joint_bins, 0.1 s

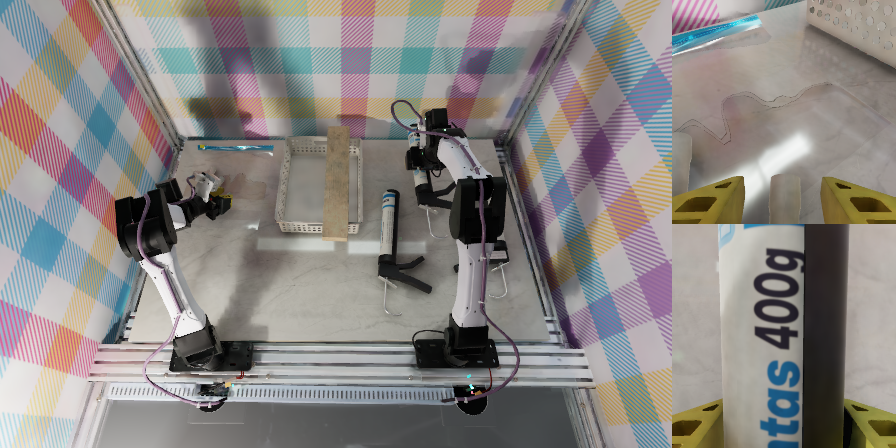R joints 3 131 113 -45 -2 2, 552 -274 88, 44 5 -90, 3 -100 -4, 49. L joints 19 126 63 22 52 33, 491 338 31, 69 -59 -41, -64 -77 2, 37. Camera -189 -9 980, 51 0 -86, -1 -100 -1

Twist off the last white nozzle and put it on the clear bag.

128 129 127 131 127 128 15 128 121 131 119 128 128 96
